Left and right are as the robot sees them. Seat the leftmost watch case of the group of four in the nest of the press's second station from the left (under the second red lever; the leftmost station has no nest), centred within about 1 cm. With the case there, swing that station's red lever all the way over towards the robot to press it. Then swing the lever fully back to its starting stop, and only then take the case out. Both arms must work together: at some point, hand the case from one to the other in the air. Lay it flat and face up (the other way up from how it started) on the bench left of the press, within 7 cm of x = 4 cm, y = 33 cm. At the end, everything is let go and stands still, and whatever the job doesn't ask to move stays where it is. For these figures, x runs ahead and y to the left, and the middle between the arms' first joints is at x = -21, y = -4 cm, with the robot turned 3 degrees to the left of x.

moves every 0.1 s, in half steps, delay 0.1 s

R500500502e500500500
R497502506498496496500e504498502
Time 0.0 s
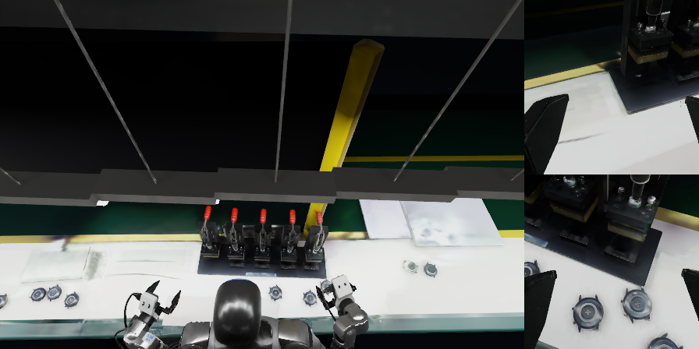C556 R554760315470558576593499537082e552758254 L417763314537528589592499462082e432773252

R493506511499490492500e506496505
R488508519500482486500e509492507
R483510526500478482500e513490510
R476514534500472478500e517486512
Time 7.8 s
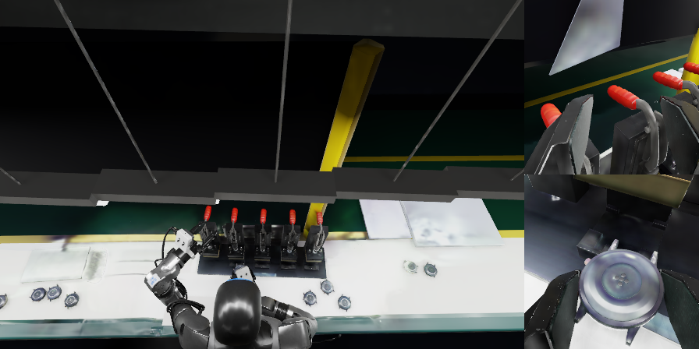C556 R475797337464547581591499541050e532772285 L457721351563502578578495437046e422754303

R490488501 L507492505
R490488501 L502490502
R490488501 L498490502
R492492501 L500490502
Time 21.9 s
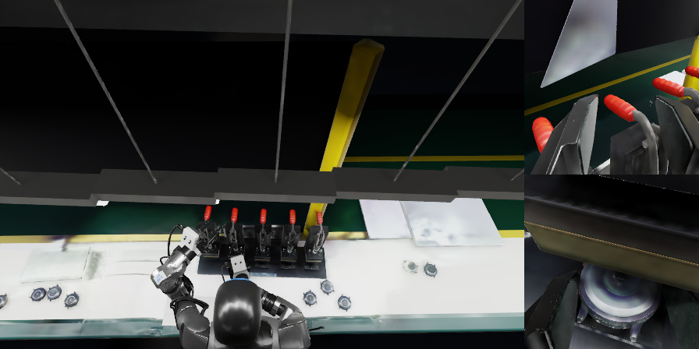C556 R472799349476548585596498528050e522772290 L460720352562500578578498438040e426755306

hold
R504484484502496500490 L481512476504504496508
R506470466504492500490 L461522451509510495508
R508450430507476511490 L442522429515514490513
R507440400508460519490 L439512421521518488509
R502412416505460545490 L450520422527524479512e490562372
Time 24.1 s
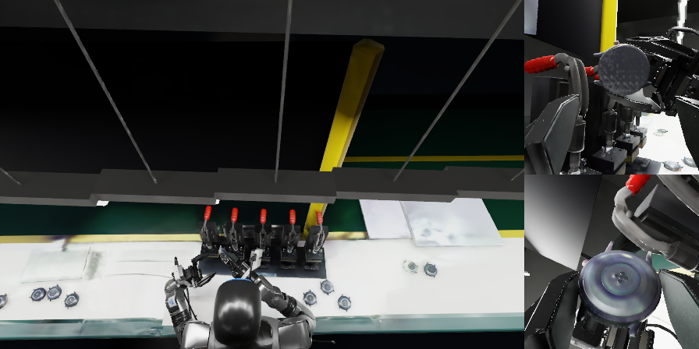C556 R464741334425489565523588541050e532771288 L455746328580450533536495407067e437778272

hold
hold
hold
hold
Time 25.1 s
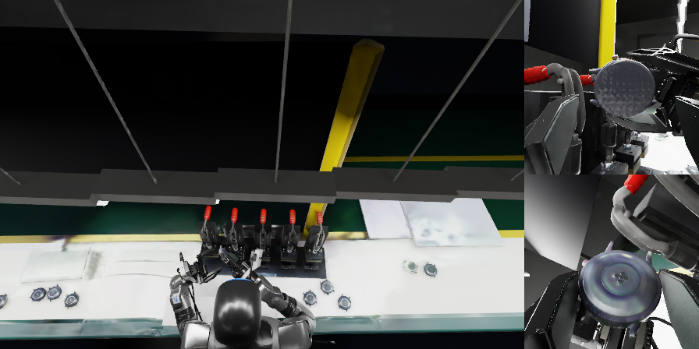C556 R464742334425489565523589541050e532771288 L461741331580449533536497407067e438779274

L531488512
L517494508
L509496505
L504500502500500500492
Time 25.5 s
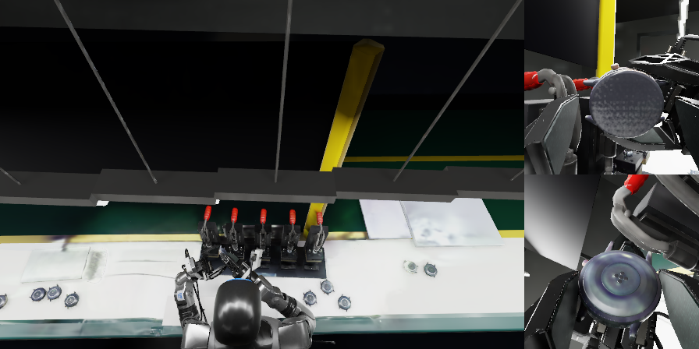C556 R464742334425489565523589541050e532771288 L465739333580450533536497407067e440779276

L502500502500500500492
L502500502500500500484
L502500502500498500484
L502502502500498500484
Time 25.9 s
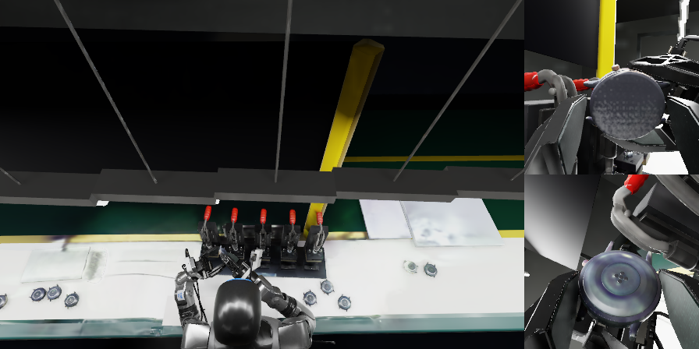C556 R464742334425489565523589540050e532771288 L465739333580450533536497407053e440779276

L502502502500500500484
L502500500500500500492
L500500502500500500492
L500500500500500500492
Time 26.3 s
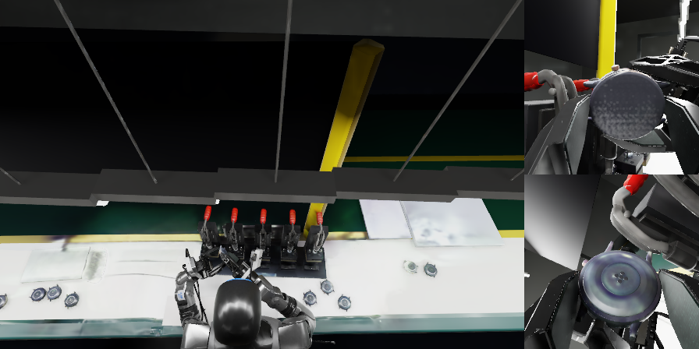C556 R464742334425489566523589540050e532771288 L466739333580449533536496407050e440779276

hold
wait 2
R500500500500500500522
R500500500500500500522
R500500500500500500515
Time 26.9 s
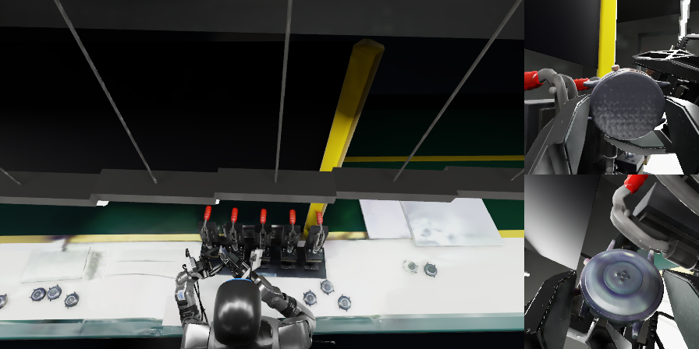C556 R464742334425489565523589540062e532771288 L466739333580450533536497407050e440779276

hold
hold
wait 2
R534510484500502498500 L473516489
R568522469502502496500 L446534478
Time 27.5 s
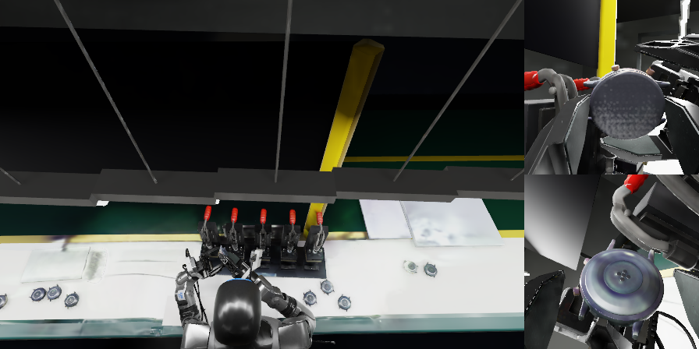C556 R464742334425490565523589540070e534770286 L466740333580450533536496407050e439779276

R595548477515510476507 L412550480490492515490
R599564493529516457507 L395554486483484528490
R588568506534520449508 L391550502470474549490
R577562513534520451505 L396546514463468560490
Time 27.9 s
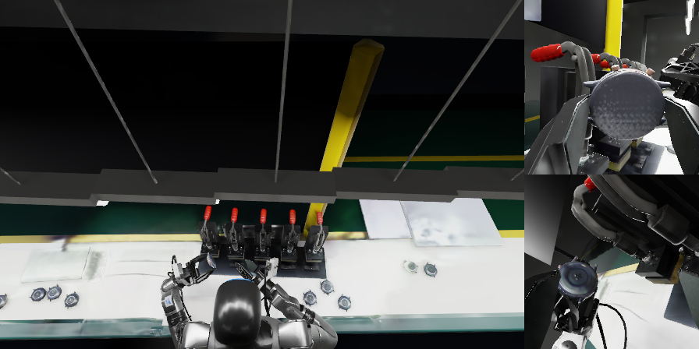C556 R480754330428499569540581543077e548766274 L452748330584463540540494409050e431776271

R547534513523514470500 L399544521458464572490
R523514509514508483500 L397546525456462571490e416426476
R507498505507502495500 L395546524454462571490e425420483
R506500505 L393546524454462571490
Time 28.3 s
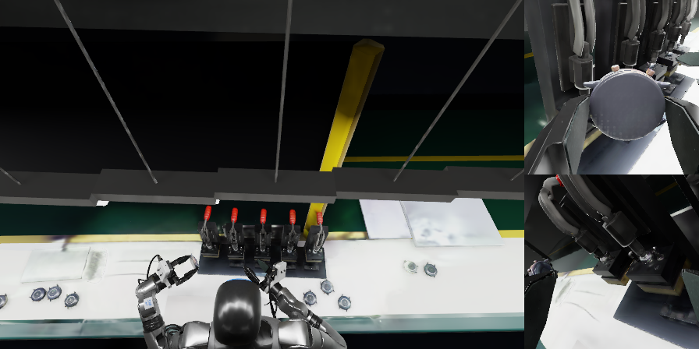C556 R487760331433502574555568549081e552762268 L436757333581511558559493419050e417765267

R506500503 L393560524448464569490
R506500503 L389574522442466566490
R504500502 L389590518435470561490
L390596516433470559490
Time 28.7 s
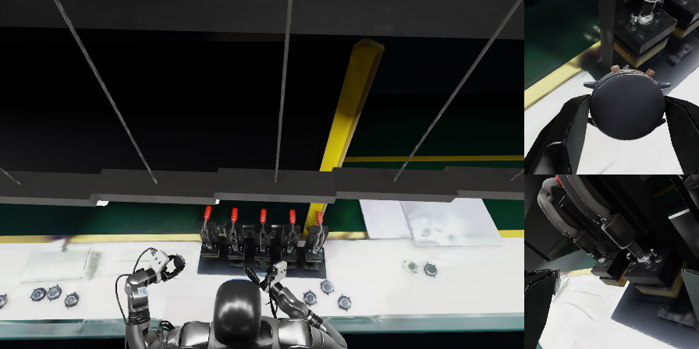C556 R488760332433502574556567549081e553761268 L420768337557559557573496432050e407751270

L392602512431470557490
L395612504431470557490
L413616490438476547490
L430618478445480540490
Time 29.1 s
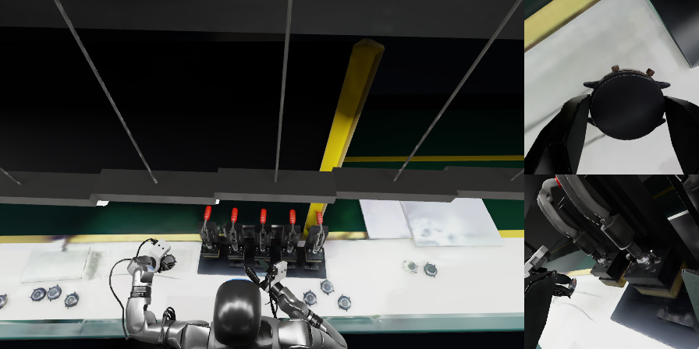C556 R488760332433502574556566549081e553761268 L406784342527589535582497443050e406743283

L448598476458486530490
L457572485471490525490
L465536490486492517490
L472512495495494509490
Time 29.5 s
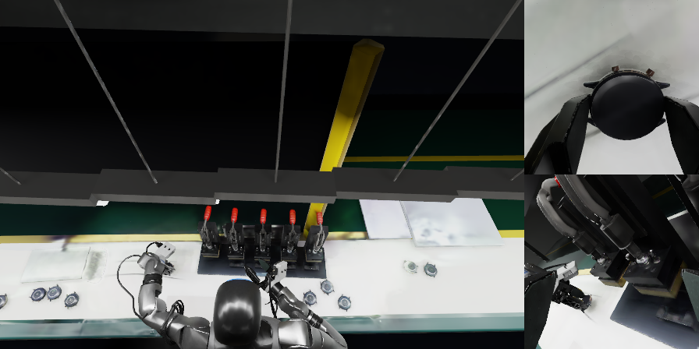C556 R488760332433502574556566549081e553761268 L401801339512598514586497448050e411747292

L478494500501496506490
L482492502502496504490
L485490504
L485490504504496504490
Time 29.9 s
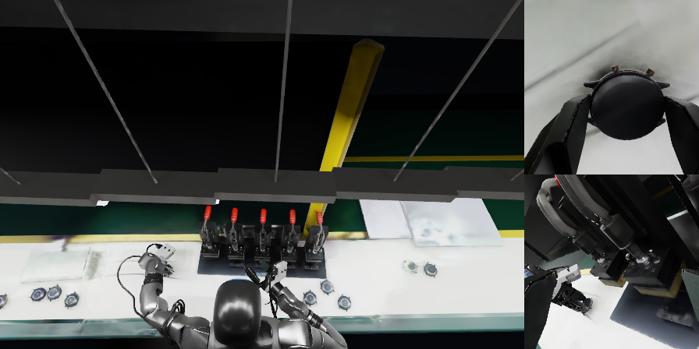C556 R488760332433502574556566549081e553761268 L399803338510599512586497449050e411748293

L490492503
L494492503
L496496502
L496498500
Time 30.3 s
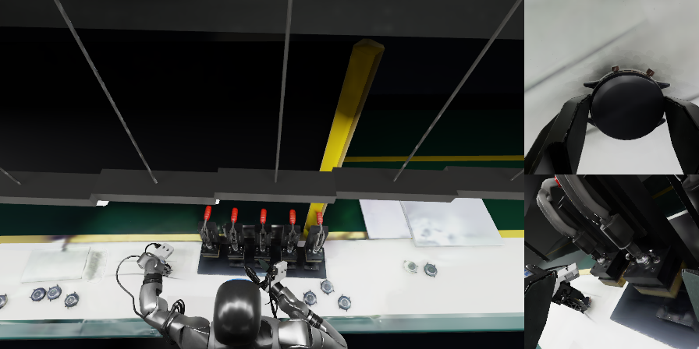C556 R488760332433502574556566549081e553761268 L398802339509599513587499450050e411748293

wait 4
L500504500
L500506500
L500508500
L502512498
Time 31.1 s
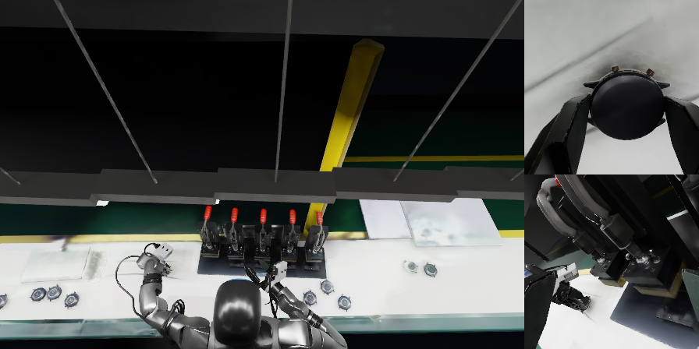C556 R488760332433502574556566549081e553761268 L397802339508599514587500450050e411748293

L504514500
L504512500
L502512500
L502510500
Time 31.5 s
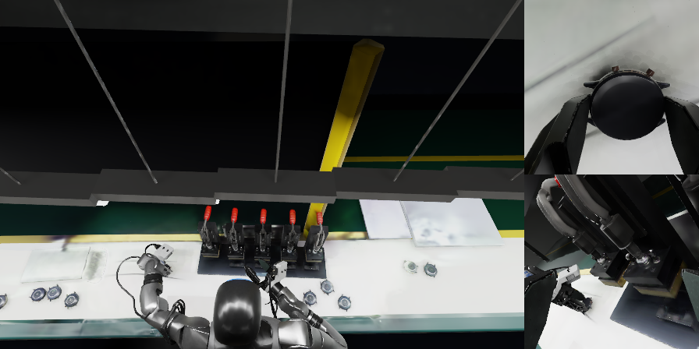C556 R488760332433502574556566549081e553761268 L397803339508599513587500450050e412748293

L504512500
L502512500
L504514498
L500500500500500500490
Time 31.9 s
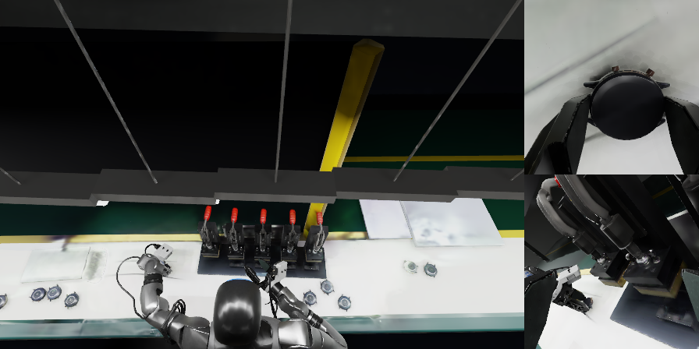C556 R488760332433502574556566549081e553761268 L397804339508599514587500450050e412749294

L500500500
hold
hold
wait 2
L502502500500500500516
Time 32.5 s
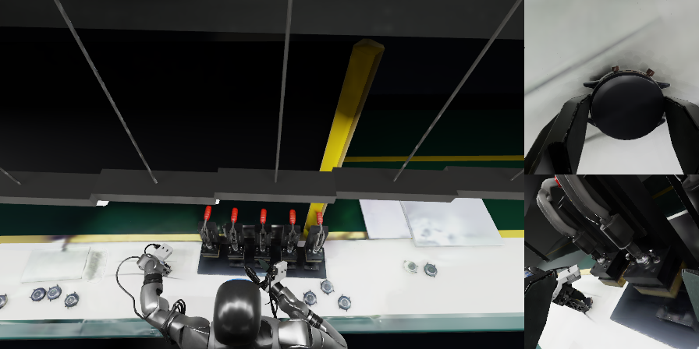C556 R488760332433502574556566549081e553761268 L397804339508599515587500451050e412749294

L502500500500500500516
L502500500500500500512
hold
L502478498
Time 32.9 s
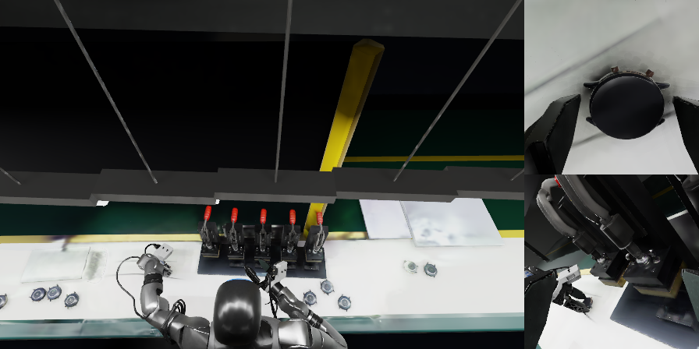C556 R488760332433502574556566549081e553761268 L397804339508599515587500451065e412748293

L502456498502500498500
L503424490507500495500
L508406485513500489500
L512406485515500490500
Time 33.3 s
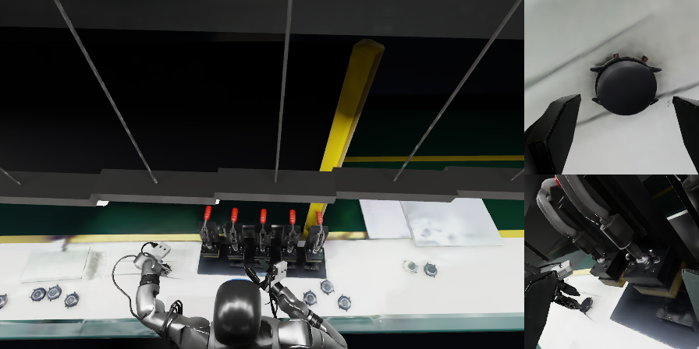C556 R488760332433502574556566549081e553761268 L396795338507598516587501451065e409745291

L519414492517502488500
L516446500511502491500
L510472503509500493500
L507492505504500496500
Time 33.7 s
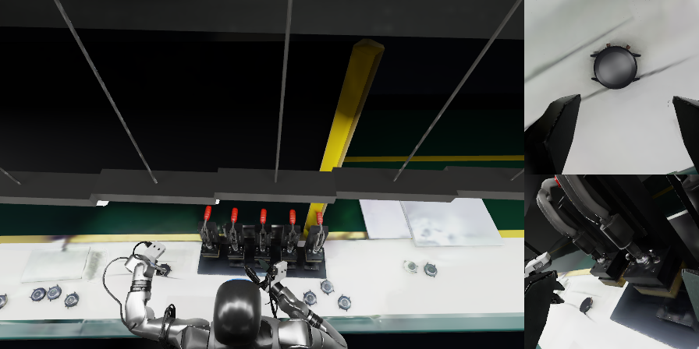C556 R488760332433502574556566549081e553761268 L397784335512597522587501450065e406738285

L502494502
L500494504
L500494502
L498496502
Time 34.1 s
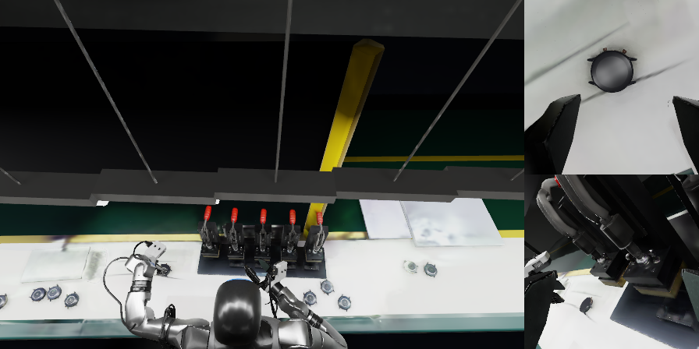C556 R488760332433502574556566549081e553761268 L398783336513597523586500450065e406738284

hold
hold
hold
hold
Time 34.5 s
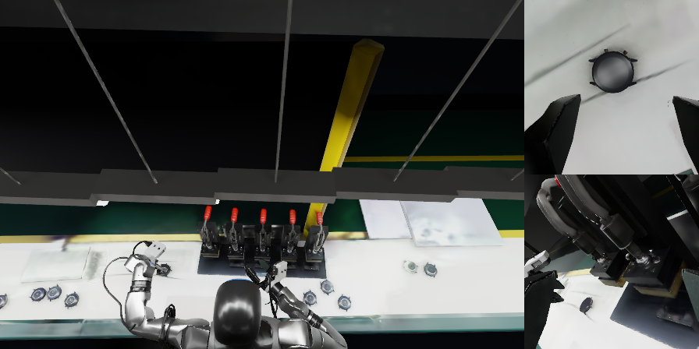C556 R488760332433502574556566549081e553761268 L398783336513596523587500450065e406738284

hold
hold
hold
hold
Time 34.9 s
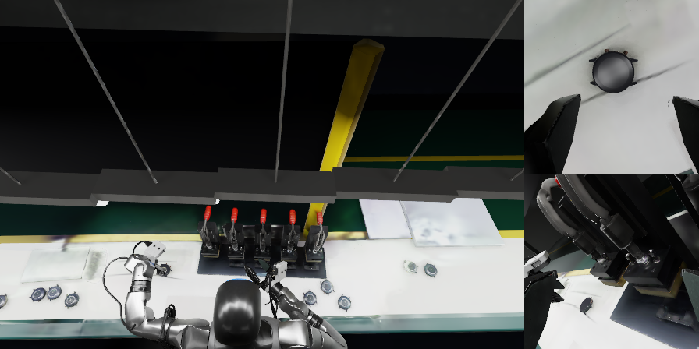C556 R488760332433502574556566549081e553761268 L398783336513596523587500450065e406738284

hold
hold
hold
hold
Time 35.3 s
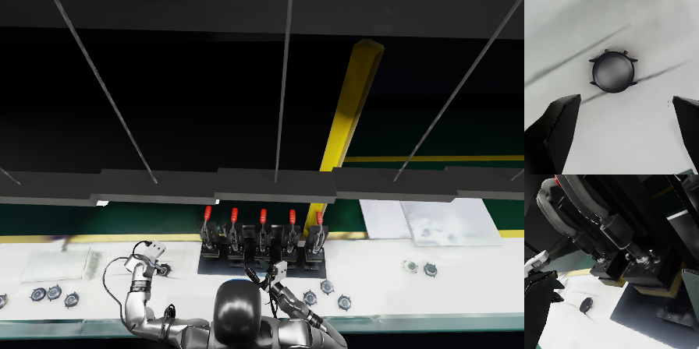C556 R488760332433502574556566549081e553761268 L398783336513596523587500450065e406738284

hold
hold
hold
hold
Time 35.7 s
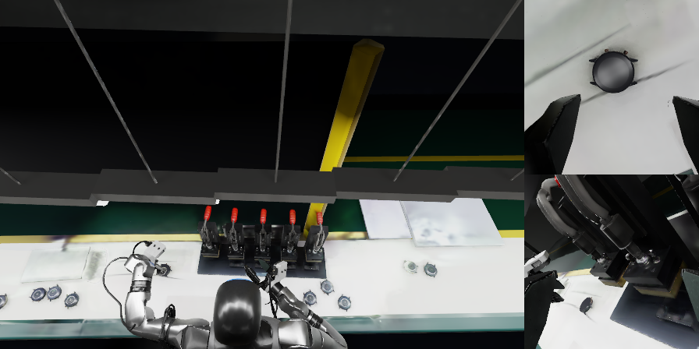C556 R488760332433502574556566549081e553761268 L398783336513596523587500450065e406738284

done
